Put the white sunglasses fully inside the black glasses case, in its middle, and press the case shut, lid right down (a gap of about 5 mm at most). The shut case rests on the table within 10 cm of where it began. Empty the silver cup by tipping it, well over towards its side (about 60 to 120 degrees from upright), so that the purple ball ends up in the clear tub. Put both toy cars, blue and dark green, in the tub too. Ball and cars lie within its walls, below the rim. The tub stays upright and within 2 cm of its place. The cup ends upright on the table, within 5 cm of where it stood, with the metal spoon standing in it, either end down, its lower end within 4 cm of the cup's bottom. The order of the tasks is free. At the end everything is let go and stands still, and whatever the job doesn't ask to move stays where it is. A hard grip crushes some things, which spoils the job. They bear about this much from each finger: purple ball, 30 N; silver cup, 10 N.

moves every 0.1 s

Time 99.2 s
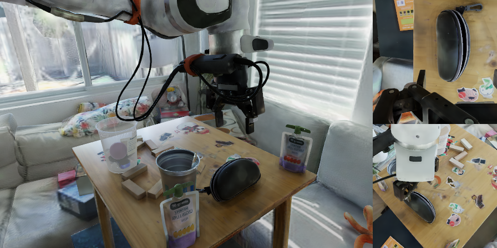C522 R527560382508599489438513577088e419492328

hold
hold
R499505500501499501485
R498509500502499501485
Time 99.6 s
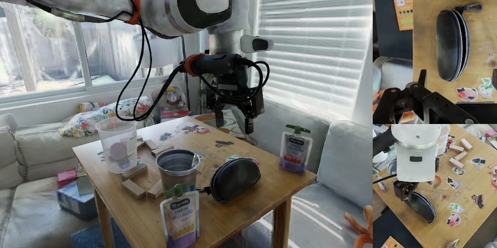C522 R527560382507599489437513577081e419492328

R498513500503498502472
R498517500503498502481
R498519501504498502468
R498520501505498502475
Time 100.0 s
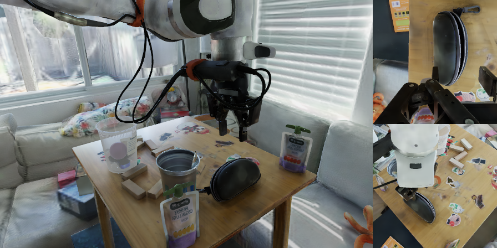C522 R526564382504600491436509576053e419493329

R498520502505498501468
R498520502505497501477
R498520502505497501461
R498520502506498501470
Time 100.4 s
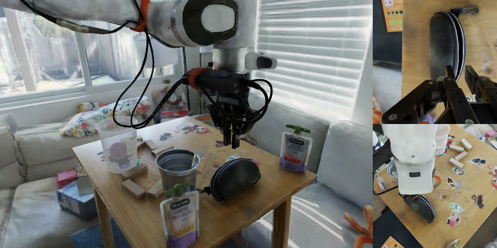C522 R526569383501600495434505575018e420493329

R499523502505498501478
R499525501505498500487
R499522501504499500500
R499521501503499499500
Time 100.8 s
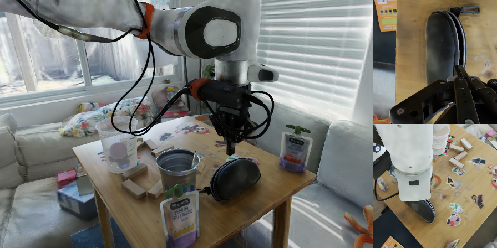C522 R526574383499600498433501574000e420493329

R499518501
R500515501
R500514501
R500514501
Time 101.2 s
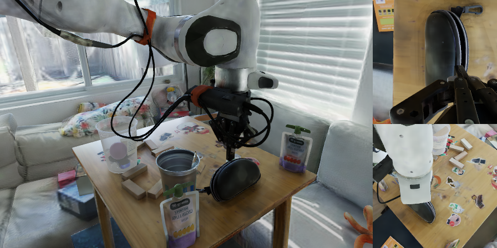C522 R526578383499600498433501574000e421493330

R500512501
R499513501
R499513501
R499513500
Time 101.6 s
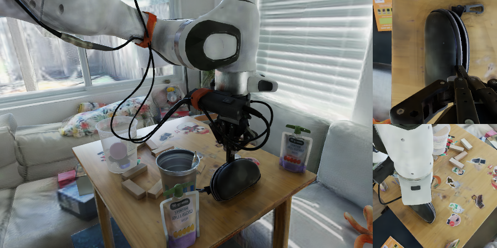C522 R526579383499600498432500574000e421493330

R499512500
R500512499
R500512499
R500512499
R500512499
R500511498
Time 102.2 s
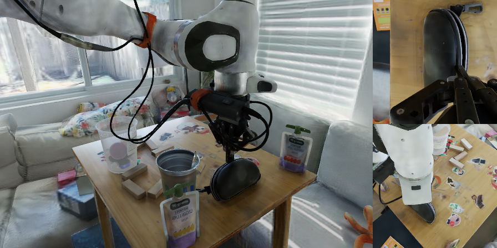C522 R525579384499600499432500574000e421493330

R500511498
R500511498
R501511498
R501511497
R501511497
R501511497
R501511497
R501510497
R501510497
R501510497
R501510497
R501507497
R501503497
R501499497
R501495497
R501488497
R501481497
R500482498
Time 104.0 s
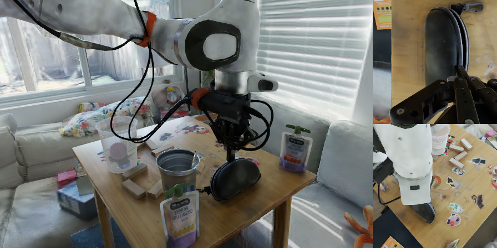C522 R526578384500600500433500574000e421493329

R499484498
R497488497
R496491496
R496492496
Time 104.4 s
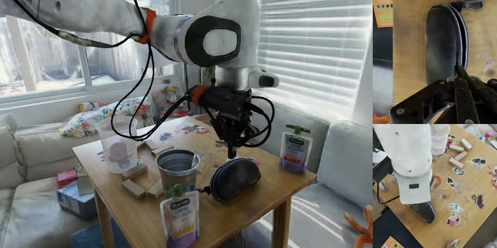C522 R527576384500600500433500574000e420493329

R496492496
R496492497
R497494497
R498497498
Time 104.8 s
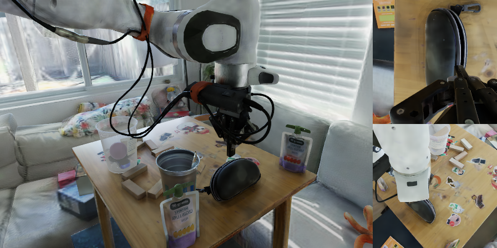C522 R526574383500600500432500574000e420493328

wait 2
R500502501
R500502501
R500502500
R500502500
R500502500
R500502500
R500502500
